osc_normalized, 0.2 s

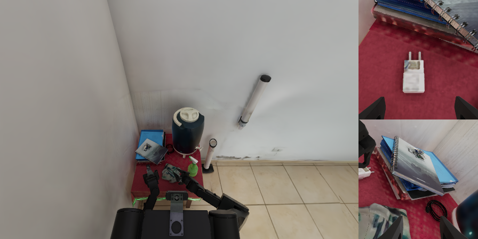R 384 4 162, 68 72 -14, 65 -50 57, 35. L 394 205 90, 68 26 -68, 38 -93 2, 65. Camera -96 12 1228, 69 -2 -72, 0 -100 3

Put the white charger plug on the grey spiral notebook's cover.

[0.000, 0.000, 0.000, 0.000, 0.000, 0.000, 0.28, 0.009, 0.002, -0.038, -0.008, -0.010, -0.015, -0.29]
